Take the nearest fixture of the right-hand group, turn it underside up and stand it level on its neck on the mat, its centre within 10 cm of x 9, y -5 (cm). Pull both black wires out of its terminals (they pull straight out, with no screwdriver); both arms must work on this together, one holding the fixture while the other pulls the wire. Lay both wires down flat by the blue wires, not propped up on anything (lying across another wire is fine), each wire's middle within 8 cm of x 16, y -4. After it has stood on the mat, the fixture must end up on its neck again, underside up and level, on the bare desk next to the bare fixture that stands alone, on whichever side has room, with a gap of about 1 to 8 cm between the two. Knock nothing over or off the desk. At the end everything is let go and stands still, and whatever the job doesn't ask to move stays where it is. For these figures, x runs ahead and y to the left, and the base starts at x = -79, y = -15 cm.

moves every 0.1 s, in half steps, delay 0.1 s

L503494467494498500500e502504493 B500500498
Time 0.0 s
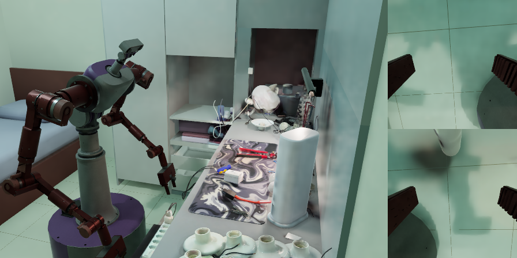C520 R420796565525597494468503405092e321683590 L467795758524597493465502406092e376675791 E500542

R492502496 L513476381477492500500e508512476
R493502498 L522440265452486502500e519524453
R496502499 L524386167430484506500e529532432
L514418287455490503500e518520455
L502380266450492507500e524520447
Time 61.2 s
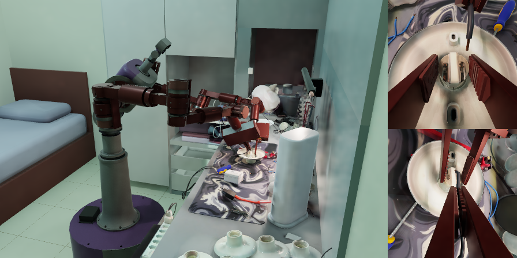C520 R573665639542579544591463480001e491586532 L578676646486570430402500520034e519631757 E500542

R499474494
R499472494
R499472494
R499472494
R499472494
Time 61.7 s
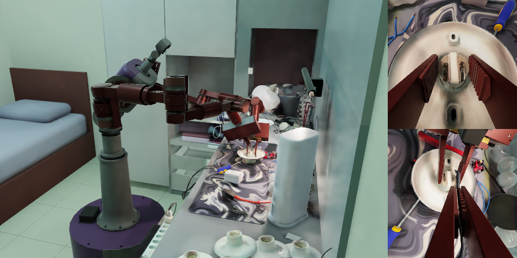C520 R573658638542579544591463480001e489583531 L578676646486570430402500520034e519631757 E500542

R497474494
R500486496
R500496498
hold
hold
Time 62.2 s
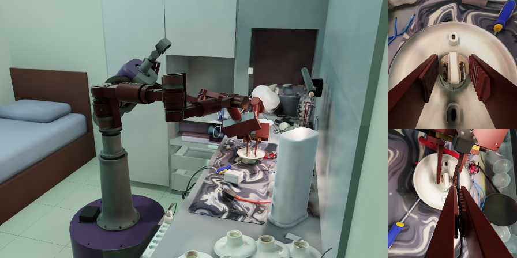C520 R573654637542579544591463480001e489581530 L578676647486570430402500520034e519630757 E500542

L500490500
L500478498
L502472500
L502472500
L500472500
L500472498
L501476506
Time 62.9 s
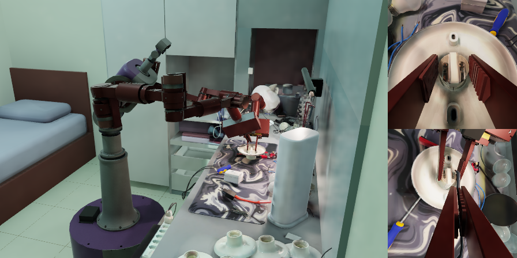C520 R573654637542579544591463480001e489581530 L578669647486571431402500521034e520628758 E500542

L501482512
L501486514
L503486514
L503490510e505490514
L500496502e505492510
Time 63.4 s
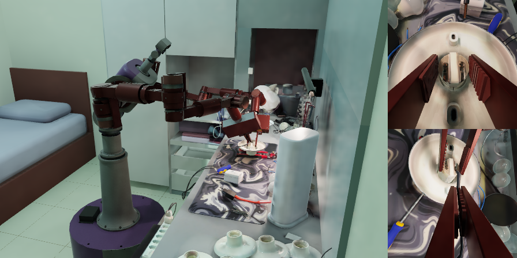C520 R573654637542579544591463480001e489581530 L578666650485571431402500521034e521627760 E500542

hold
hold
hold
L496500504e498504504
L490500519498500504490e496518518
L482502540495500507490e489538535
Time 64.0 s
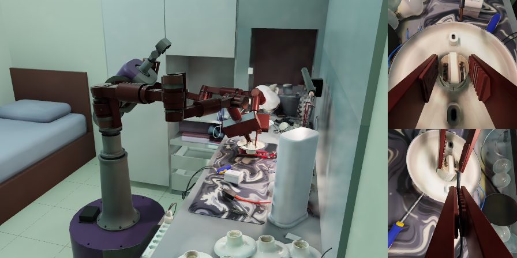C520 R573654637542579544591463480001e488581530 L577664651485570430402500521034e520629764 E500542

L478502562493500507490e483558554
L482502588492496505490e474568565
L491500613494492503490e463578576
L500502639496486500490e452580581
L511506664498478498490e442582586
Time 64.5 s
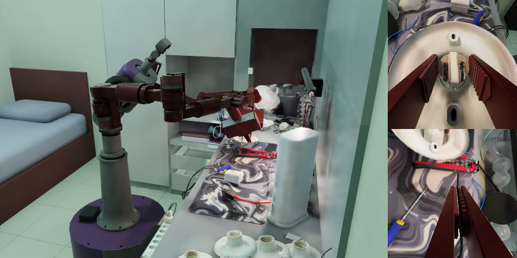C520 R573654636542579544591463480001e488581529 L574663672485566426402498518034e515642777 E500542

L515510683502472496490e433578587
L516514695506468495490e428570582
L512514698508466495490e427558576
L507514688510464495490e431548567
L503514665510468495490e439538554
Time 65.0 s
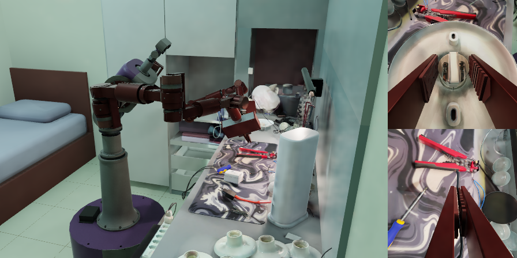C520 R573654636542579544591463480001e488581529 L578666720508569428400502490034e499660797 E500542

L497510627508476497490e454526539
L496506577506484499490e474514523
L499502530502494500490e491504509
L500500504
hold
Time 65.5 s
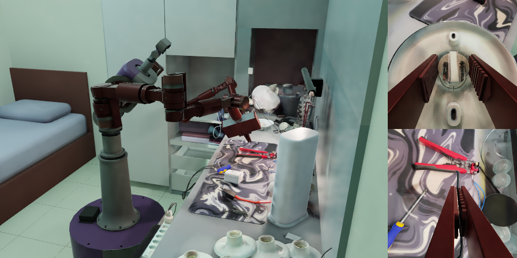C520 R573654637542579544591463480001e489582530 L577668745520572434403504474034e489665806 E500542

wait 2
R506502503e504508504
R527510509500496500499e515530513
R550524515502492500499e525556526
R558542523504490504499e532580537
R558558520505488508499e532596545
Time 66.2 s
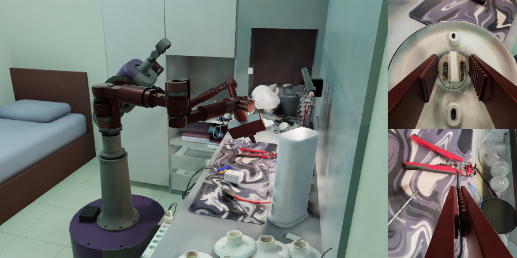C520 R580657639541579546591462484001e492589533 L577668745520572434403504474034e489665806 E500542

R552570517507490509499e527600548
R539576512509492511499e516594545
R523570510509494511499e510576537
R511548505505496508499e504548524
R502518504e501518510
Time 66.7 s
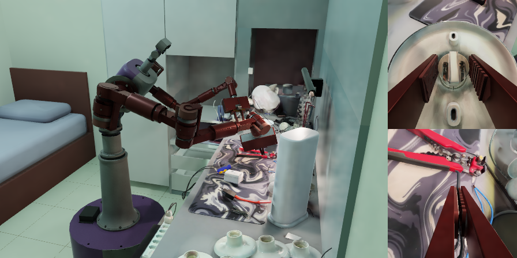C520 R591675642529579554595471491001e497611544 L577668745520572434403504474034e489665806 E500542

R500502502
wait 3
R500508500
R500518502
R500520502
R500520500
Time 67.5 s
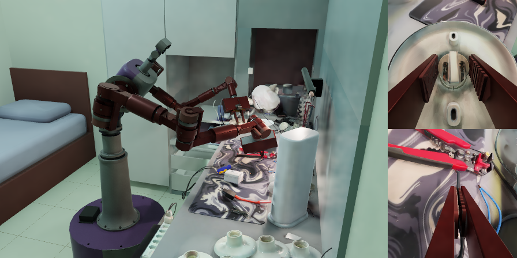C520 R591677643529579554595471491001e497614545 L577668745520572434403504474034e489665806 E500542

R502520500502502500499
R500520502
R500518502
R500516500
R500514498
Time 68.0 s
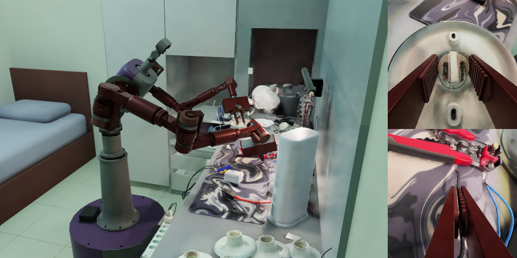C520 R591682643529578555595471489001e497616545 L577668745520572434403504474034e489665806 E500542

R500510500
R500504500500500500517
R500500500500500500517
R500500500500500500508
hold
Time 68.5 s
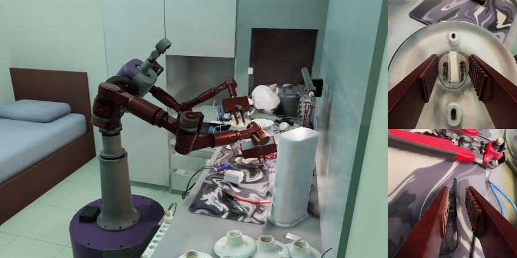C520 R591683643529578555595472489018e497617546 L577668745520572434403504474034e489665806 E500542

hold
hold
R500490500
R500480500
R500476500
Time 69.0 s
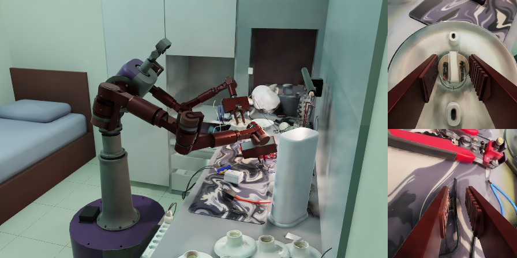C520 R591682643529578555595471490018e497617546 L577668745520572434403504474034e489665806 E500542

R500472500
R502472500
R502472500
R500472500
R500472500
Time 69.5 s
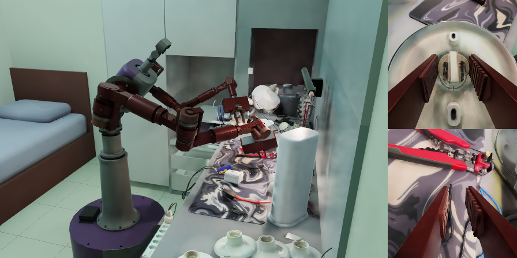C520 R591676643529578554595471490018e497614545 L577668745520572434403504474034e489665806 E500542

R500484500
R500494500
hold
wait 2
R502482482496500498500e497484490
R506434437489504495500e491442465
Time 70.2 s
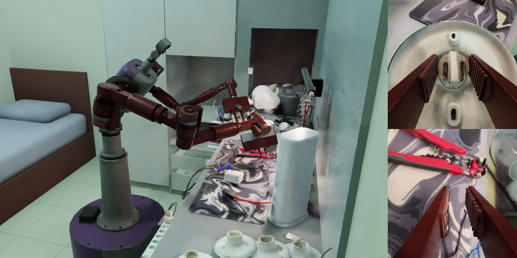C520 R591673642530579554595471490018e497609543 L577668745520572434403504474034e489665806 E500542

R507380387483508492500e476396438
R500346351477514490500e456368422
R487342346477518490500e440368423
R477366368483516492500e438394436
R480414414489510495500e454434458
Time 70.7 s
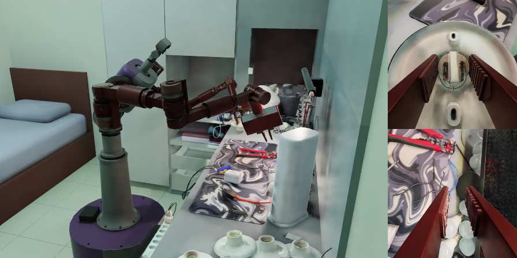C520 R590637609541584536591462485018e488585529 L577668745520572434403504474034e489665806 E500542

R490466463496504498500e480474484
R497492492
hold
hold
hold
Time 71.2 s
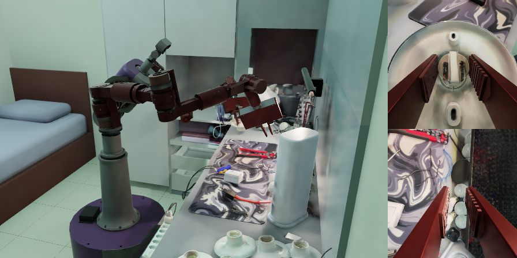C520 R588632602543584533590461483018e482578524 L577668743520572434403504475034e489666806 E500542

L498510502
L496518502
L496522502
L496522502
L496522502
L496522502498500502490
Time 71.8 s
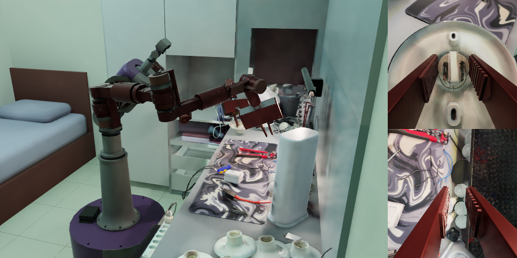C520 R588632602543584533590461483018e482578524 L577672744520572434403504475034e487667806 E500542

L498520502
L500516500
L500512500
L500510500
L500504500500500498514
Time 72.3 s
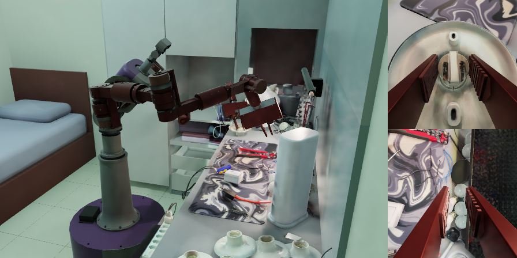C520 R588632602543584533590461483018e482578524 L577677744520572433403503475034e485669806 E500542

L500500500500500500505
hold
L500500500500500500494
hold
hold
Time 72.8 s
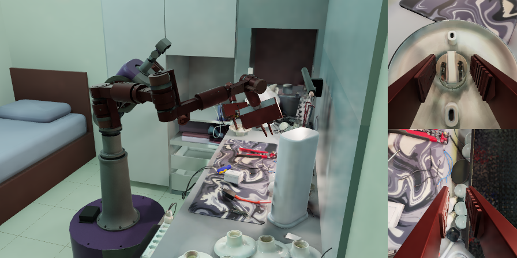C520 R588632602543584533590461483018e482578524 L576677744520571433403503475038e485669806 E500542

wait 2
L500488500
L500478502
L500474502500500500505
L500474500500500500505
L500472500500500500530
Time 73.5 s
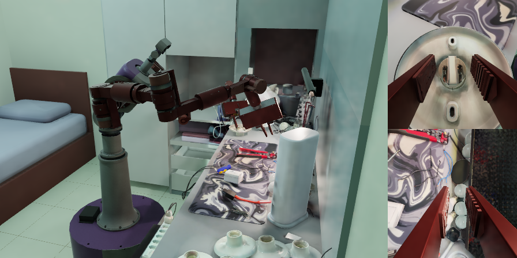C520 R588632602543584533590461483018e482578524 L576674744519571433403503475041e486668806 E500542

L500472500500500498528
L500472500500500498508
L500474500
L502484500
L502494500
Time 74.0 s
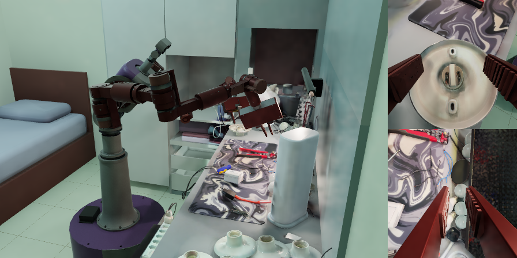C520 R588632602543584533590461483018e482578524 L576667743520571433403504475071e490664806 E500542

hold
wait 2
L496442522e522474516
L485334566e557422544
L476312577e561410550
L486398544e531450527
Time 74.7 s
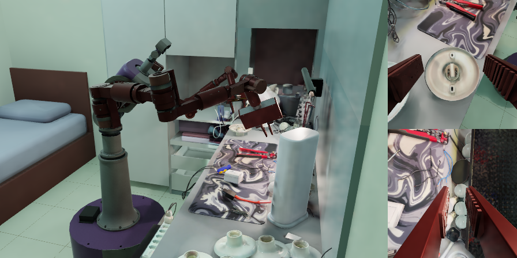C520 R588632602543584533590461483018e482578524 L573640754520571432403504475071e495657811 E500542

L497478512
hold
hold
hold
hold
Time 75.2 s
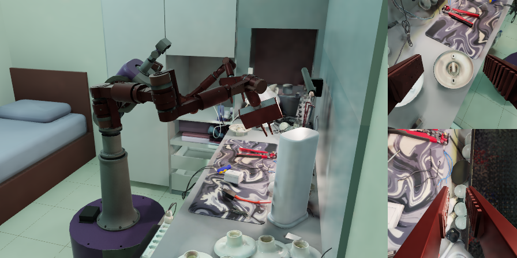C520 R588632603543584533590461483018e483578524 L573638756521571433403504475071e498652814 E500542

hold
hold
hold
hold
hold
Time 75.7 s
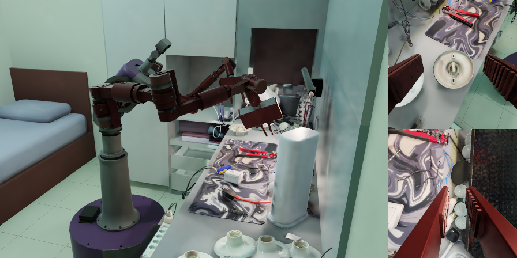C520 R588632603543584533590461483018e483578524 L573638756521571433403504475071e498652814 E500542

hold
hold
hold
hold
hold
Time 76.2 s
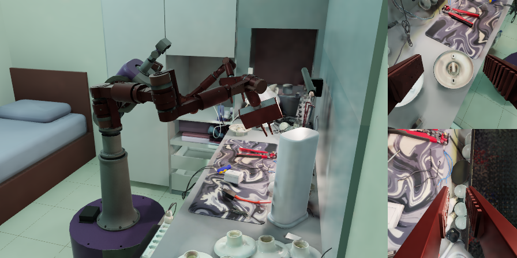C520 R588632603543584533590461483018e483578524 L573638756521571433403504475071e498652814 E500542

done
